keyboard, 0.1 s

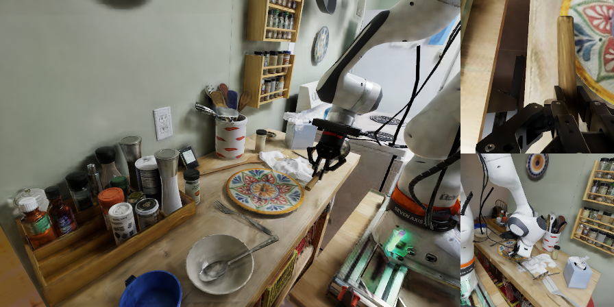R 318 397 652, -33 86 -40, -78 -1 62, 19. Camera 468, 2 45 90, 100 -4 0

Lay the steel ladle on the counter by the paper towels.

> d4 f3 w1 x19
